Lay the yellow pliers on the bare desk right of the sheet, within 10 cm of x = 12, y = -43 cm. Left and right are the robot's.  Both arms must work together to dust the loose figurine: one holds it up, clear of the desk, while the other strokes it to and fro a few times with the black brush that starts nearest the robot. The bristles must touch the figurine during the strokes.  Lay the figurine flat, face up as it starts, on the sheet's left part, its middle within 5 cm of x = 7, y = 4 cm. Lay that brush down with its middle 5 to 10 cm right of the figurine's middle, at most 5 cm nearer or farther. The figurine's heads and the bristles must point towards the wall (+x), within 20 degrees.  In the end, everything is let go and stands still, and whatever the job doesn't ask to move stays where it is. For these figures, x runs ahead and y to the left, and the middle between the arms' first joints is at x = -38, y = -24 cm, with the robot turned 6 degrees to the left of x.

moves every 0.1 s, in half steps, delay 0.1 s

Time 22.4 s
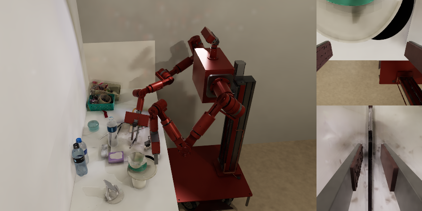C534 R457810609483580442405501530022e516749703 L494781540504600500489501599094e532754527

hold
hold
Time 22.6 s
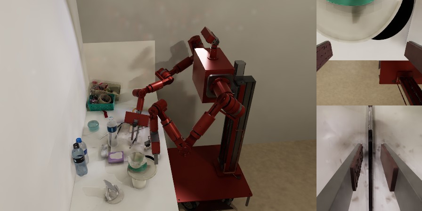C534 R457810609483580443405501530022e516748703 L494781540504600500489501599094e532754527

hold
R500502500500500498479
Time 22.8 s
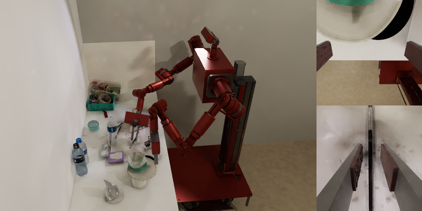C534 R457810609483580443405501530022e516748703 L494781540504600500489501599094e532754527

R500502500500500500479
R500500500500500500494
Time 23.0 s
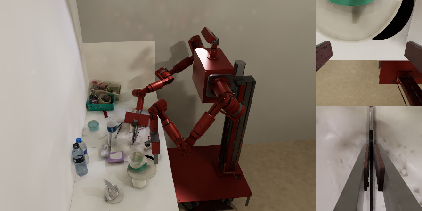C534 R457810609483580443405501530005e515747703 L494781540504600500489501599094e532754527

hold
hold
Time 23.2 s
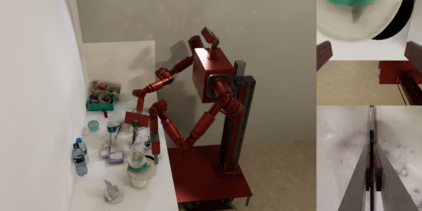C534 R457810609483580443405501530004e515748703 L494781540504600500489501599094e532754527

hold
R502488504 L499500514500504500500
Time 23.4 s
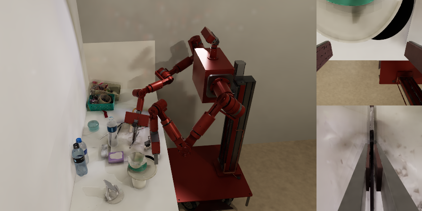C534 R457810609483580443405502530004e515748703 L494781540504600500489501599094e532754527

R503474508498502498498 L497500528500510500500
R506450519497506494498 L494500558500522502490
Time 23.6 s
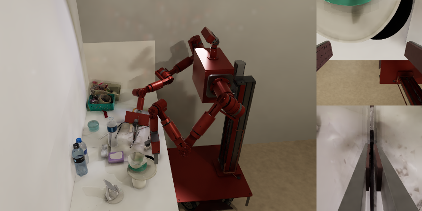C534 R458808609484580443405502530004e515748704 L494781542504600499491501600094e531754528

R511432525495508491498 L489500583502530502490e480486516
R516438524495508491498 L487502601502538500486e474480517
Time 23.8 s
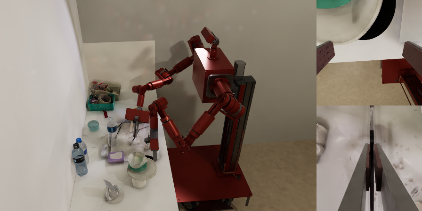C534 R459802611485580442406505533004e515750706 L493781549503600499500501600087e530754531

R522452524495508491498 L487504607500544502488
R522462520484522476498 L483508601500538502500
